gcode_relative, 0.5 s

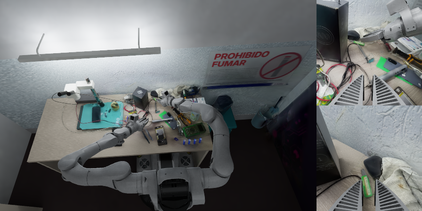R 759 28 42, 61 47 -64, 61 -79 0, 26. L 534 135 94, 64 -49 -59, -46 -86 21, 18. Camera -146 49 1367, 53 -1 -85, -6 -100 -2

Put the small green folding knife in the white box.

T1 G91 G1 X1.3 Y1.6 Z-15.0 A0.0 B0.0 C0.0 S27.6
T2 G91 G1 X0.0 Y0.0 Z0.0 A0.0 B0.0 C0.0 S18.0
